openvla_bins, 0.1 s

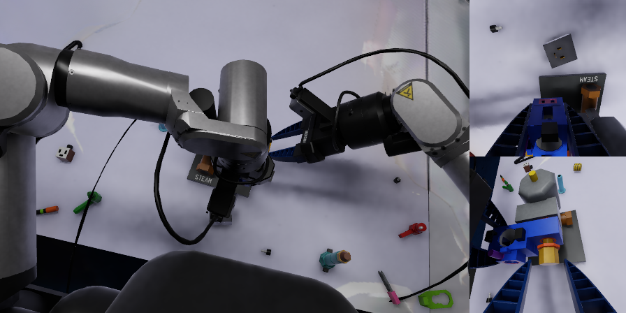R 88 -21 695, -76 19 63, 30 -75 59, 45. L 13 44 681, 0 38 93, -95 -30 12, 44. Camera 776, 0 -37 -93

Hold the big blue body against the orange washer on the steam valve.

130 127 127 135 118 131 114 128 128 128 128 128 128 0
